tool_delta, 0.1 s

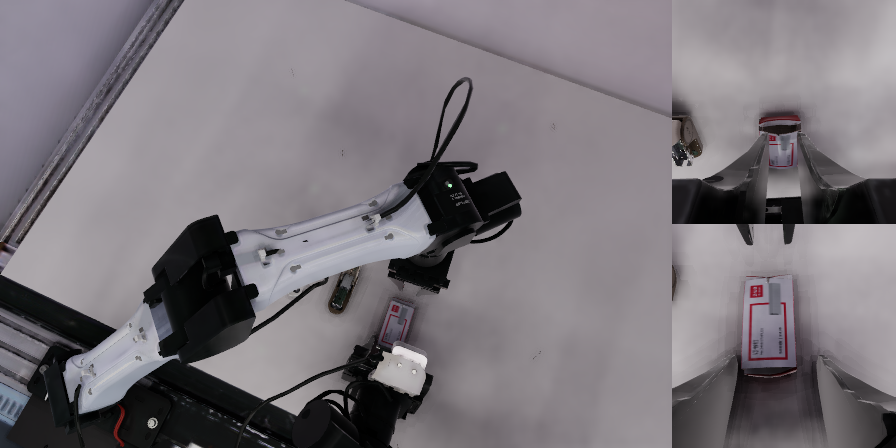R 87 740 49, 35 35 87, 93 -3 -37, 57. L 116 708 144, 8 100 2, 94 -7 -35, 16. Camera 759, 1 95 31, 100 -1 0

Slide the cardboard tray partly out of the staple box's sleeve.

R503494500502500502501 L500500500500500500499
